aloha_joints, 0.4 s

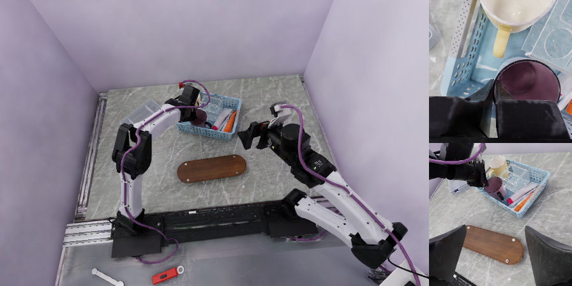R joints 34 40 45 -21 7 20, 238 -154 291, 87 43 -26, 35 -89 -30, 88. L joints -31 123 96 -30 -20 -26, 463 77 84, 62 2 -78, 2 -100 -1, 6. Camera -148 -1 940, 47 -3 -88, -10 -100 -2
[-0.539, 2.146, 1.674, -0.526, -0.349, -0.456, 0.07, 0.597, 0.700, 0.793, -0.367, 0.129, 0.357, 1.00]

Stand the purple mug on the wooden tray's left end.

[-0.540, 2.097, 1.860, -0.768, -0.352, -0.465, 0.00, 0.597, 0.700, 0.793, -0.367, 0.129, 0.357, 1.00]
